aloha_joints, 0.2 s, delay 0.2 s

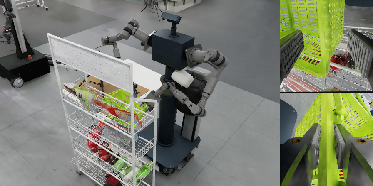R joints -121 54 45 -105 2 -21 -44, 113 -239 -147, 37 81 -46, 73 5 69, 15. L joints 46 95 -16 -104 -28 66 71, 230 -43 -101, 8 -53 -84, -3 84 -54, 53. Camera 1488 1054 1192, -61 -55 -56, -67 74 0
[0.808, 1.653, -0.286, -1.820, -0.481, 1.159, 1.246, 0.66, -2.108, 0.939, 0.792, -1.835, 0.033, -0.372, -0.764, 0.19]

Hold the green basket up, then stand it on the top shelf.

[0.808, 1.653, -0.286, -1.820, -0.481, 1.159, 1.246, 0.68, -2.085, 0.947, 0.773, -1.825, 0.029, -0.363, -0.752, 0.00]
